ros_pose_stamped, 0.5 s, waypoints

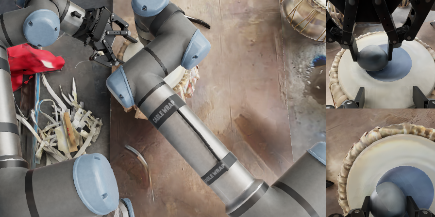R 531 138 315, 5 0 -100, -98 17 -5, 54. L 519 206 299, -10 -78 -62, -98 18 -6, 70. Camera 95 38 1368, 26 5 -97, 17 -98 0
right_pose: {position: {x: 0.5309, y: 0.1383, z: 0.3146}, orientation: {x: -0.643, y: 0.765, z: -0.016, w: 0.017}}
right_gripper: {position: 0.0539}
left_pose: {position: {x: 0.5188, y: 0.2059, z: 0.2995}, orientation: {x: 0.568, y: -0.699, z: 0.300, w: 0.315}}
left_gripper: {position: 0.0698}

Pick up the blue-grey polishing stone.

right_gripper: {position: 0.0676}
left_pose: {position: {x: 0.5186, y: 0.2059, z: 0.3004}, orientation: {x: 0.567, y: -0.699, z: 0.299, w: 0.317}}
